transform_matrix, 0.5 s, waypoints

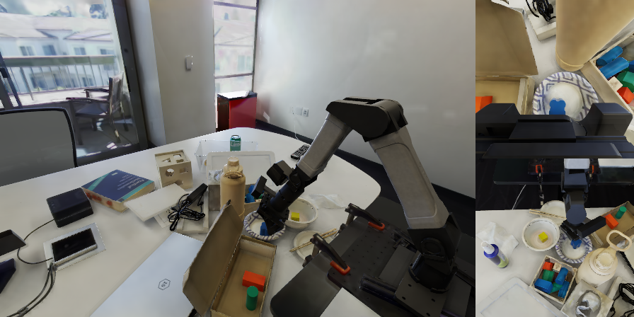R 396 23 49, 41 26 -87, 51 -86 -2, 50. Camera 45 524 637, 65 -60 -47, -67 -74 3
matrix: 0.757 0.511 0.407 0.396 0.439 -0.859 0.263 0.023 0.484 -0.021 -0.875 0.049; gripper: 0.050

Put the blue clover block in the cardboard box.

matrix: 0.747 0.510 0.428 0.414 0.438 -0.860 0.261 0.028 0.501 -0.008 -0.865 0.038; gripper: 0.051
